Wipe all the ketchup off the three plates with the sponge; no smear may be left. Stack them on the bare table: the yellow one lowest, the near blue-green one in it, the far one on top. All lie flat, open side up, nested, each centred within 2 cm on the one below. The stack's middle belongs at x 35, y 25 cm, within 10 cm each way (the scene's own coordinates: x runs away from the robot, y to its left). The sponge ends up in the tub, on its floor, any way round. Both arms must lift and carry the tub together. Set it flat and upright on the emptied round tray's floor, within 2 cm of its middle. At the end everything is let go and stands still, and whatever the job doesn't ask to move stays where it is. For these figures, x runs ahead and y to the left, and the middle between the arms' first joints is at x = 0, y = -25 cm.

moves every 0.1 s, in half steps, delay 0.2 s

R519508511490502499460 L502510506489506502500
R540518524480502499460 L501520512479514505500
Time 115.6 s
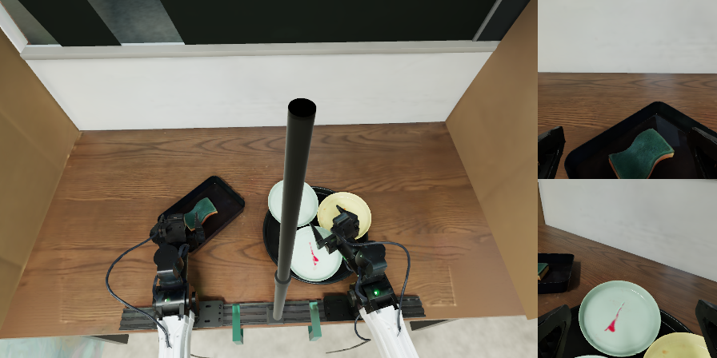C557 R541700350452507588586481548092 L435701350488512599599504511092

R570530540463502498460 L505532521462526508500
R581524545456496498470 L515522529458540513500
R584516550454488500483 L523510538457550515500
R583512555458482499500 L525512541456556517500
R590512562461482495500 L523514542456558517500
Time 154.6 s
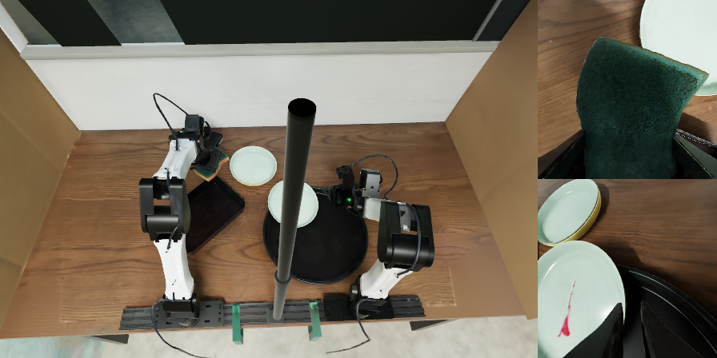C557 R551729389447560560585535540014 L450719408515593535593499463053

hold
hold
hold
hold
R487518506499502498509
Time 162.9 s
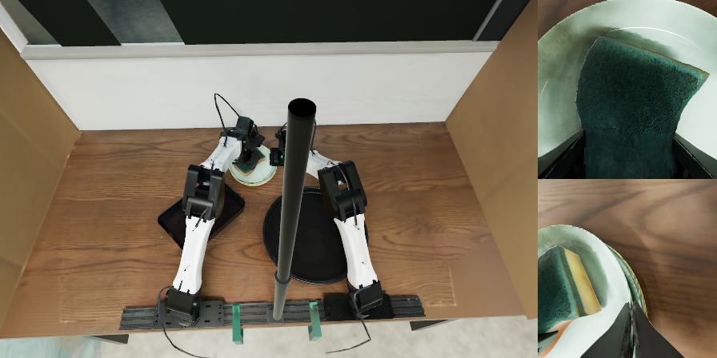C557 R505740432462575555592531522003 L483740427516593532586503448053

L518546459497498507490
L508546451494498502490
L486548468487498499490
L467548486483498497490
L483546492483498500490
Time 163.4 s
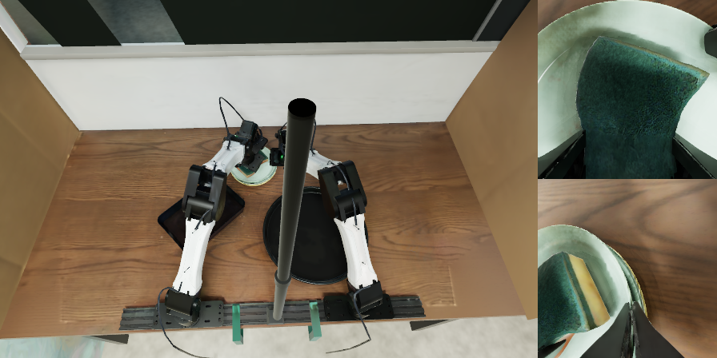C557 R505740432462575555592531523003 L485740425515591538585508448053

L494546494482498502490
L499510498486498504490
R502498499 L497474499489498502490
R502496499 L484432498
R502494499 L472402502
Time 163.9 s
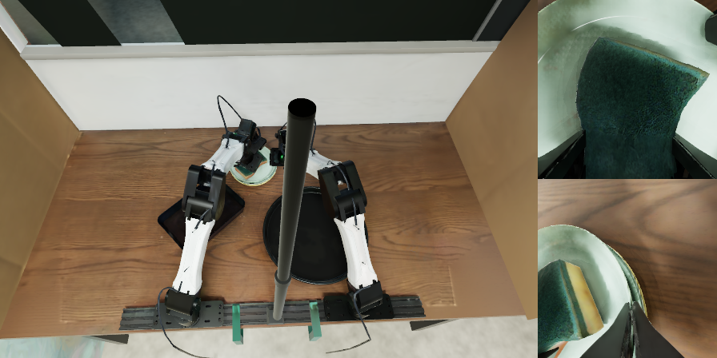C557 R505740432462575554592531523003 L484738422515594530585504448053

R499494498 L461396500
R499494498 L454386507508498497490
R500492500 L467410512511500498490
R502494499 L485440513509500496490
R500492500 L496472508505502497490
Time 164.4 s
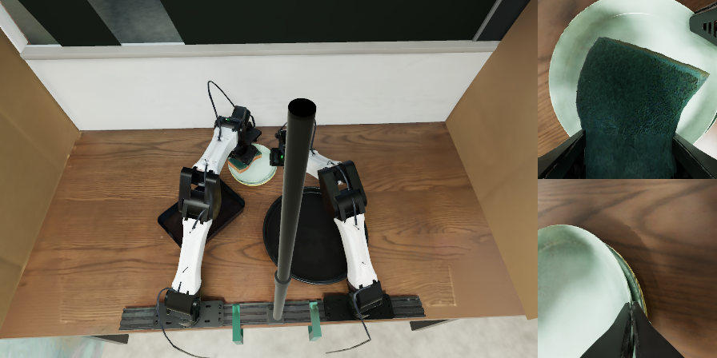C557 R505740432462575554592531523003 L477722421513595528586503449053

R500492500 L498488501
R501492502 L497488502
R501492502 L497490502
R498492501 L497490502
R498492501 L496490505
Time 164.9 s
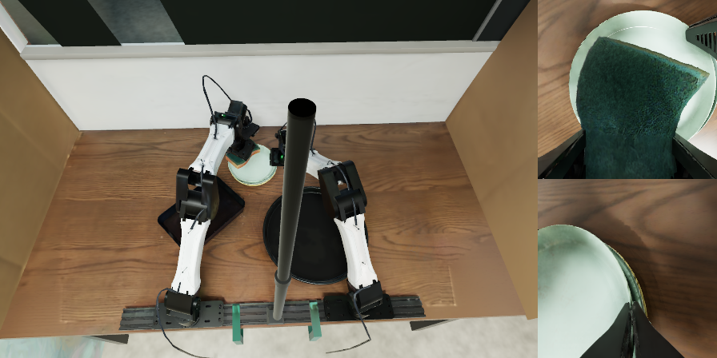C557 R505740432462575554592531523003 L477720421514595529585503448053

R499492503 L496492505
R499492503 L498494504
R499492503
R499492503
R499494503
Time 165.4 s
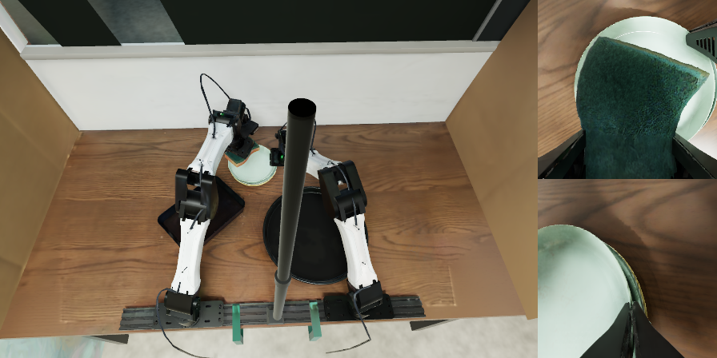C557 R505740432462575554592531522003 L477719422515594530585503448053

R499494503
R499496503
R498496501
R498496501
R499496503
R499496503
R499496503
R499496503
R498496501
R498496501
R499496503
R501496502
R501488504503500501514 L482506481500494500490
R499478506503500501512 L466508460500490500490
R503464508506502501508 L430512421498482501490
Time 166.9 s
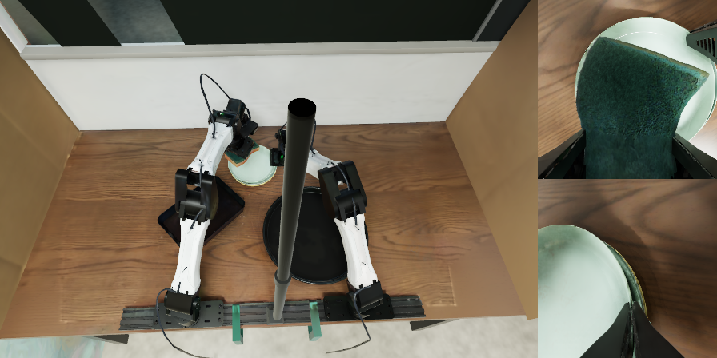C557 R505740432462575554592530523006 L477719422515594531585503448053

R504452514509502503500 L406506399499474503490
R501424519514504507500 L393508384499468503490
R496398522519504511500 L391514378499464503490
R496382522522504512500 L399528371498462504490
R496380519522504512500 L406536363498460504490
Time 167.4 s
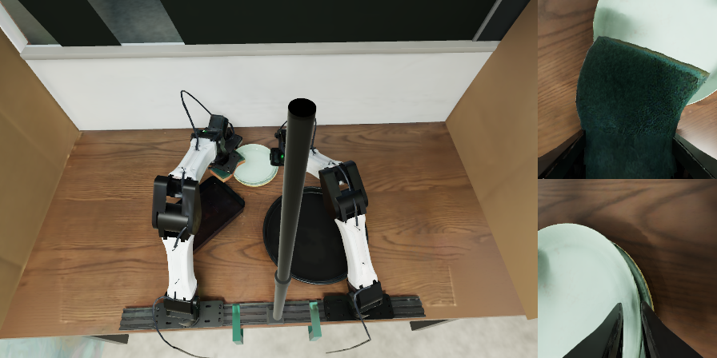C557 R505736432462575554592529525014 L460720403511594533592503460053

R481400493514494507500 L417546363498456504490
R463420467507486500500 L426554364497454502490
R434458426493470490500 L446578399495464503490
R403484394485456481500 L462598429495474503490
R380496378481446479500 L478604457493484504490
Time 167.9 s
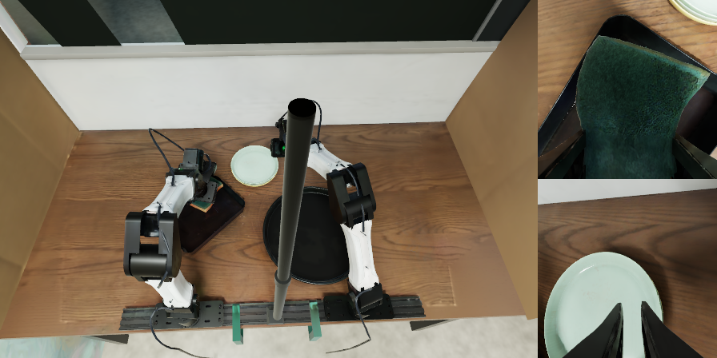C557 R504722427460574554591527530014 L445726377503593537599503483053

R373490383485442481500 L485600464491490504490
R378488394486444483500 L487588473488492503490
R383502398483446482500 L487582470486492504490
R403522420484456487500 L488560472488494503490
R422534437485466488500 L488544472491494504490
